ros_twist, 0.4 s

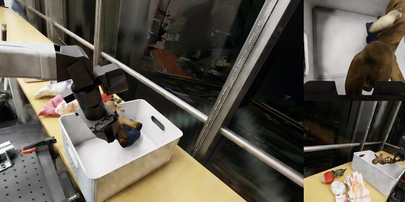R 468 -72 199, 35 15 -92, 92 10 37, 17. Camera 281 -387 560, 62 62 -49, 77 -60 22

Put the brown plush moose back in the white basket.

twist: {linear: {x: 0.003, y: -0.014, z: -0.138}, angular: {x: -0.09, y: 0.35, z: -0.06}}
gripper: {position: 0.000}
